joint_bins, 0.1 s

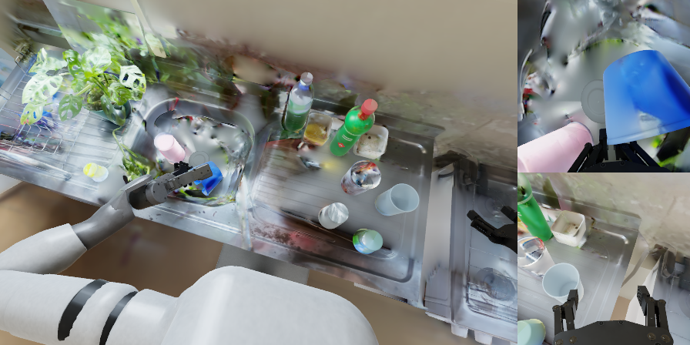R joints -25 42 57 -117 15 55 69, 365 -434 366, 76 32 -56, 39 -92 0, 72. L joints 34 68 6 -118 -14 36 -6, 351 350 76, 59 -4 -81, -69 -54 -48, 7. Camera 141 38 923, 30 8 -95, 27 -96 0

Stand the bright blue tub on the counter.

128 128 128 128 128 128 128 255 133 130 123 125 126 129 128 0
